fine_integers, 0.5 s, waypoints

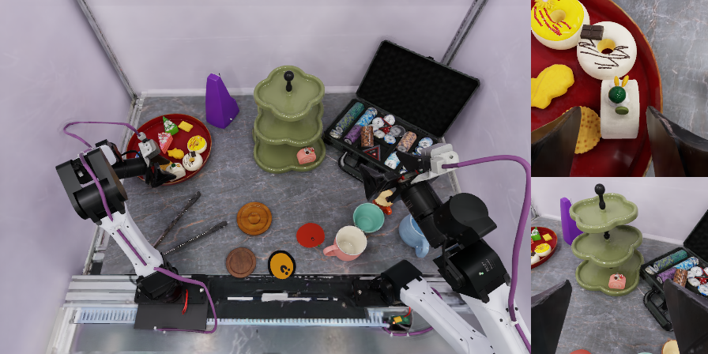R 200 -214 378, 93 37 4, 37 -93 -4, 87. L 382 363 49, 44 -80 -41, -88 -48 -1, 60. Camera -163 5 954, 49 4 -87, 2 -100 -3
19958,-21368,37807,-19562,-3364,-20274,8700,38164,36292,4921,19343,-11558,12646,5959

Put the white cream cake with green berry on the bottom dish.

19957,-21368,37827,-19552,-3358,-20279,8700,37803,35732,4496,19331,-11523,12500,1952
